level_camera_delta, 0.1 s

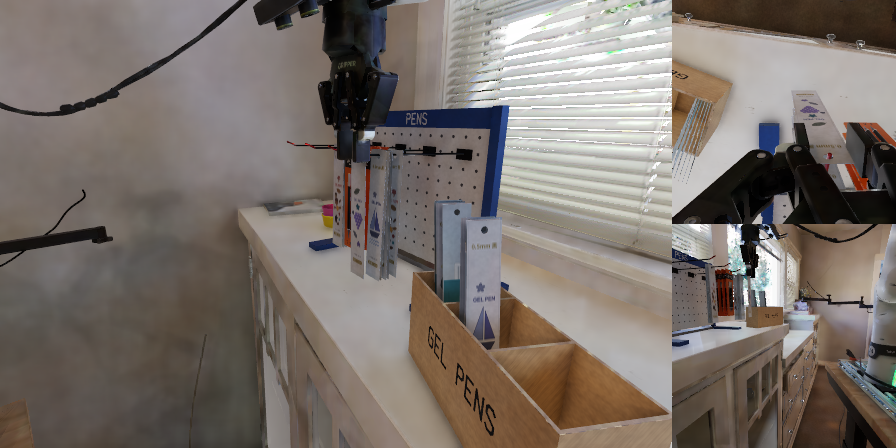R 22 38 473, 0 100 -1, -52 0 86, 33. Camera 272, 0 27 96, 100 0 0

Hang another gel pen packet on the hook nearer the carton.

R507503505500500500486
